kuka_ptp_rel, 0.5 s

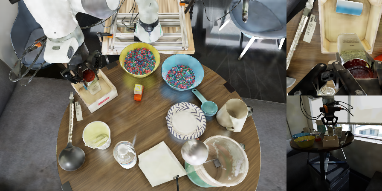R joints -17 1 -8 -107 10 113 -67, 549 -219 143, 14 11 -98, -62 78 0, 45. Camera 900 -31 719, -45 0 -89, 1 100 0

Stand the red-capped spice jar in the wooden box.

PTP_REL {A1 0.28, A2 1.64, A3 0.00, A4 -5.94, A5 0.99, A6 7.36, A7 -1.41}
GRIP(4.5)
